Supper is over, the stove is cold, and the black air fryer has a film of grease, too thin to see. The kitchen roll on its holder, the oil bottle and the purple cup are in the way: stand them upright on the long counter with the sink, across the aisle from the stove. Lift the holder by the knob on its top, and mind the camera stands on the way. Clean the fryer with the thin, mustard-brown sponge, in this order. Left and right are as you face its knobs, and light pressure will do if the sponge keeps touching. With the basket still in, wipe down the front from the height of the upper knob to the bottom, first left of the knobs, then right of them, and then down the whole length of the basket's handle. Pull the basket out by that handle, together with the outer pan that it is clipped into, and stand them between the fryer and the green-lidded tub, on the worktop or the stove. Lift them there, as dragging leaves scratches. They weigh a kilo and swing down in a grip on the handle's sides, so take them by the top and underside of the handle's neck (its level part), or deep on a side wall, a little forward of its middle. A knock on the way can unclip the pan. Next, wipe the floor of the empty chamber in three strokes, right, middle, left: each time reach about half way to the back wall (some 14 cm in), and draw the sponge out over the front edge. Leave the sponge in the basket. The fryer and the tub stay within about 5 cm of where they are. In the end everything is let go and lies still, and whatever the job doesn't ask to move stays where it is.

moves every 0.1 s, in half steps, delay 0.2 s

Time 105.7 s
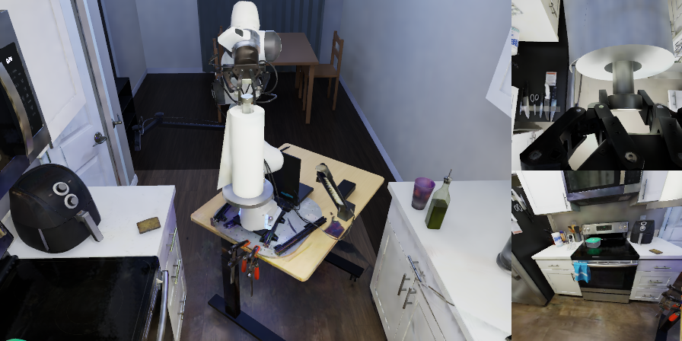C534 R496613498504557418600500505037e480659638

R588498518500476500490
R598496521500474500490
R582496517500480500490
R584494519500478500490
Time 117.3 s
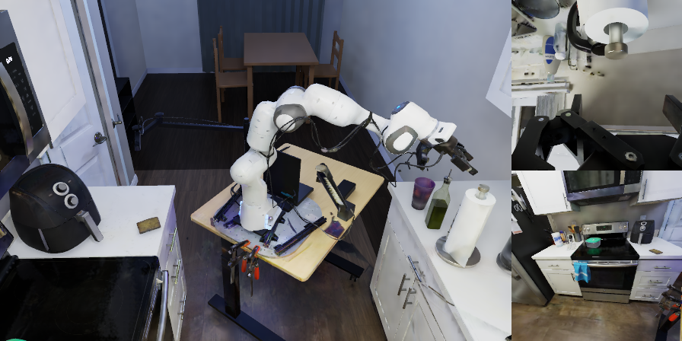C534 R695688529579556475531500595088e534650572

R501510494
R503506494
R505500497
R506498499
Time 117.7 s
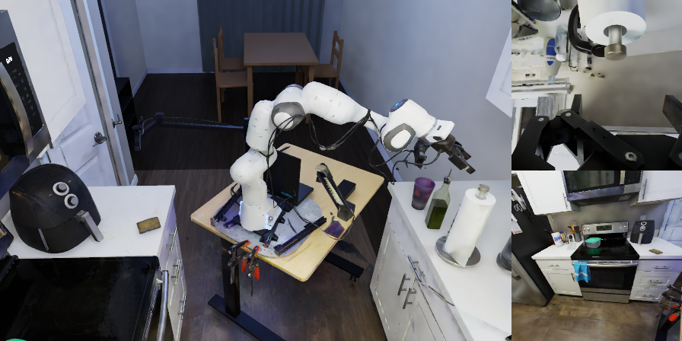C534 R693688529578557475531500595088e532649573

R506496499
R506496499
R507494497
R507496497
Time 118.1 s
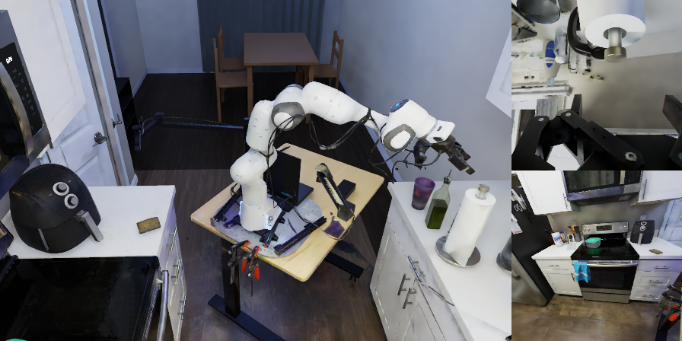C534 R693688529578558476530500595088e532649573

R507498497
R506500499
R504502499
R504502501
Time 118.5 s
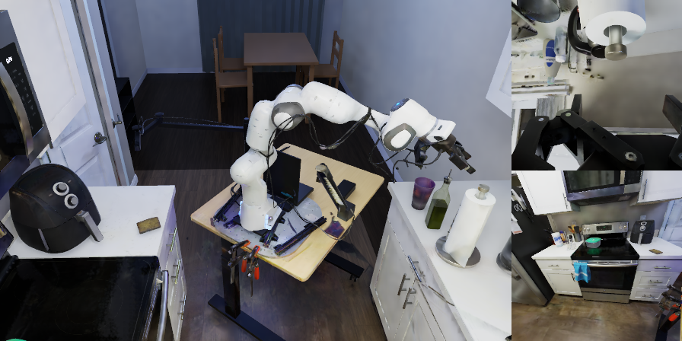C534 R693688529578558476530500595088e532649573

hold
hold
hold
hold
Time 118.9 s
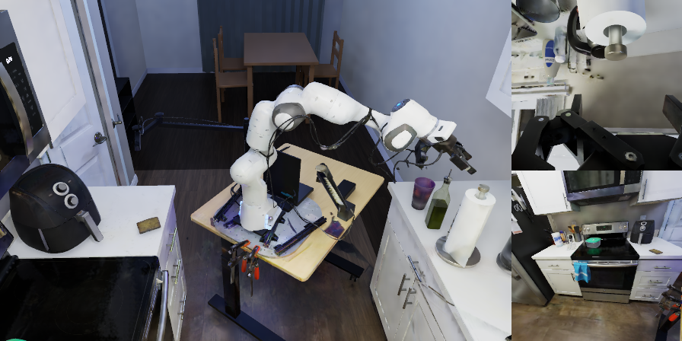C534 R694688529578558476530499595088e532649572

R487494482498504502500e491496503
R448482429497512506500e471486506
R383462356494528513500e441474513
R298438280493544521500e402458529
R319444324493538517500e412462533
R251434309497546522500e388456557
R313464392499532516500e415468553
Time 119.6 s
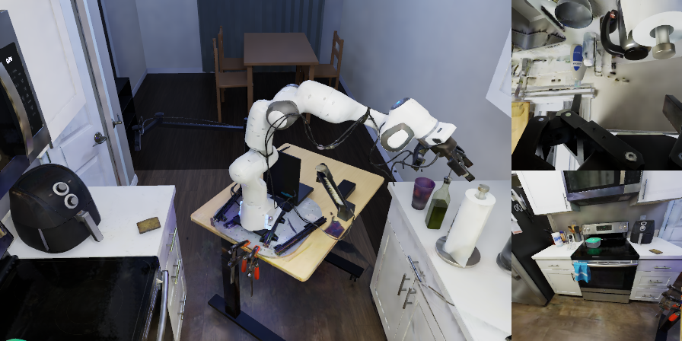C534 R680683507571561465542503591088e527648572

R226456362503546521500e393466578
R287472410504534515500e415474566
R188458384507550519500e394476597
R262474430506538513500e418484582
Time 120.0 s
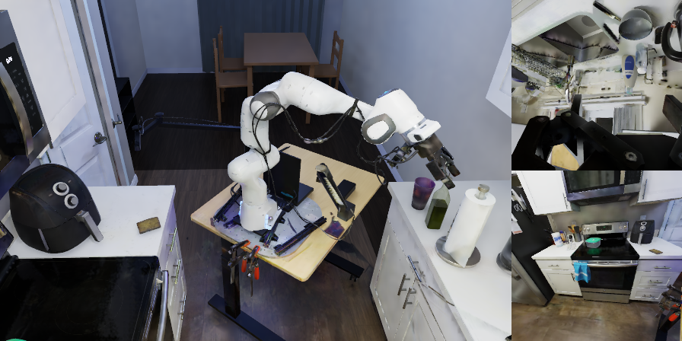C534 R655674485559565453557508582088e517644576

R167464429512552516500e405490617
R254480469511538510500e428494596
R168474484515550510500e421504631
R258488506511536506500e441506606
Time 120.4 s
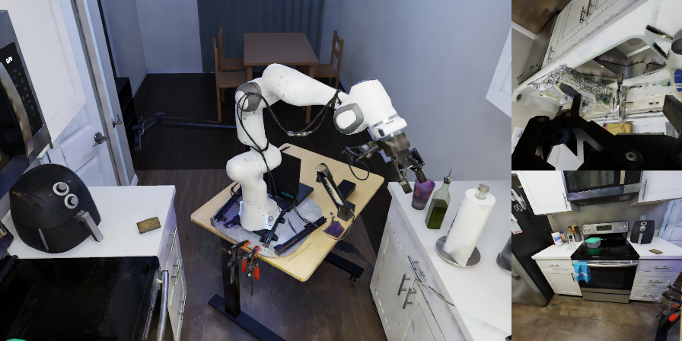C534 R612666465539572443574512566088e505641587

R189486532517548505500e442520639
R279498540512534500500e459518609
R226500570516544499500e464532636
R308506563512530498500e475528605
